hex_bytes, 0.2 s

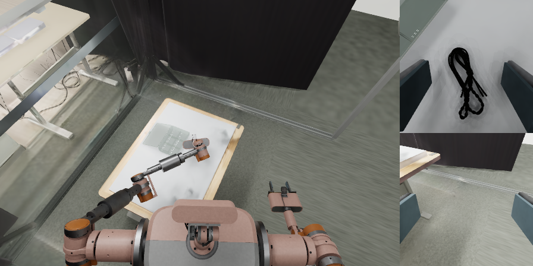R 445 1217 493, 2 34 94, 100 -3 -1, 78. L -4 1282 772, -7 87 49, 99 -2 17, 59. Camera 1316, 2 83 55, 100 -2 0

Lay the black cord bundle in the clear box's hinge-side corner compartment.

8008008008008008000007A17F388D8288078034FA
